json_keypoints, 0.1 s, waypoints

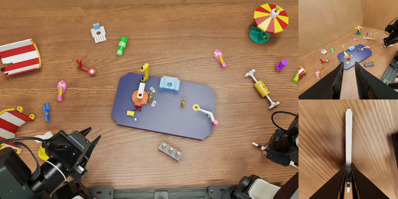R 136 -379 19, -6 -5 -100, -88 48 3, 9. L 145 167 310, 73 -56 -38, -64 -76 -10, 26. Camera 30 36 886, 33 -1 -94, -2 -100 0
{"right": {"points": [143.0, -373.2, 139.0, 149.0, -386.4, 19.0, 123.1, -372.3, 19.7]}, "left": {"points": [57.3, 234.2, 356.1, 130.4, 148.9, 308.1, 160.0, 184.3, 312.7]}}

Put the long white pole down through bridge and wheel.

{"right": {"points": [152.8, -374.8, 175.9, 163.2, -391.2, 57.1, 145.2, -382.6, 56.0]}, "left": {"points": [87.3, 214.1, 404.5, 153.7, 125.7, 352.5, 181.3, 161.9, 346.5]}}
